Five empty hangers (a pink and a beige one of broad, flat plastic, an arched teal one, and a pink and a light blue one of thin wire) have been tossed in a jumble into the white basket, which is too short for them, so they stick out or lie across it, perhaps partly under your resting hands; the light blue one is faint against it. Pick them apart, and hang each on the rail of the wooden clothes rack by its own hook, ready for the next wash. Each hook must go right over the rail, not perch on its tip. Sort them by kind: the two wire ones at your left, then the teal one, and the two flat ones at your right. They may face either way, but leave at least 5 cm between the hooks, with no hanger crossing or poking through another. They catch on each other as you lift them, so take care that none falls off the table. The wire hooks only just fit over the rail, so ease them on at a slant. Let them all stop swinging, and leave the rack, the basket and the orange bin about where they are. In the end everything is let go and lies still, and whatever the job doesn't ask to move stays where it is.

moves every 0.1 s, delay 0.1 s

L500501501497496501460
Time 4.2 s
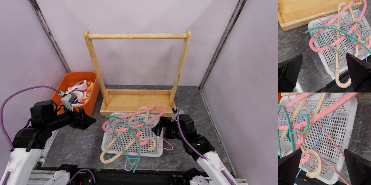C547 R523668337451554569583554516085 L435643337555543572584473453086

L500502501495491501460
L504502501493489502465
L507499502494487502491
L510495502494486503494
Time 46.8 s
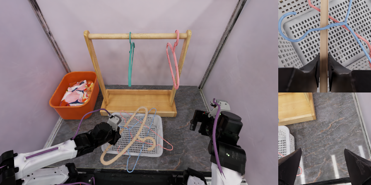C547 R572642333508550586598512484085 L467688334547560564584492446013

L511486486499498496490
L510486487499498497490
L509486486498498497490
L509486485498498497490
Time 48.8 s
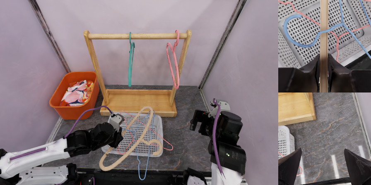C547 R572642333508550586598512484085 L472670325549562562583490444014

L500494500
hold
hold
hold
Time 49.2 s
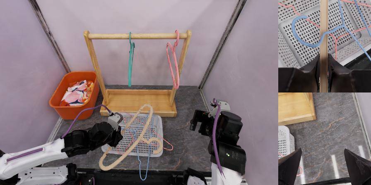C547 R572642333508550586598512484085 L472668325549561562583489445014

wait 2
L505510502501502498490
L509518504502503496490
L508532506502503496490
L506544505501504498490
L502545505501504500490
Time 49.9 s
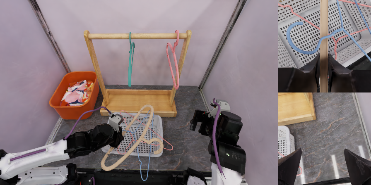C547 R572642333508550586598512484085 L473675325551559563583487445014

L501539506501504500490
L502530505501505500490
L498522509501504501490
L495516511502504501490
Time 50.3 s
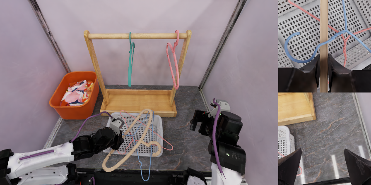C547 R572642333508550586598512484085 L472684327551560562582488445014

L494514511502504502490
L493514509501503502490
L494513506500503503490
L494513506500503502490
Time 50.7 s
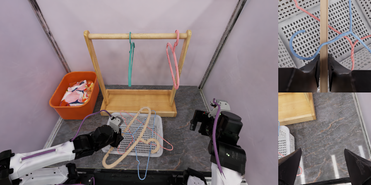C547 R572642333508550586598512484085 L470684331550558564583489446014

L495513504500503503490
L495512504500502502490
L495512504499502503490
L494512505499501503490
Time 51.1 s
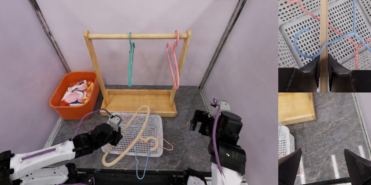C547 R572642333508550586598512484085 L469684333549558565584490447014

L495512504499502503490
L497511501499503502490
L499510499499503502490
L500509498499503501490
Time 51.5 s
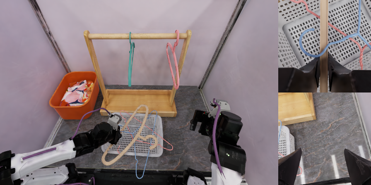C547 R572642333508550586598512484085 L468684334547559566585490448014

L500509498500503501490
L500509498500503501490
L499509499499503501490
L499508498
L499505499
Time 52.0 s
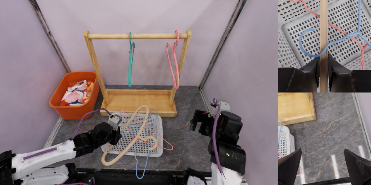C547 R572642333508550586598512484085 L468686334548559565584491446014

L500503499
hold
hold
hold
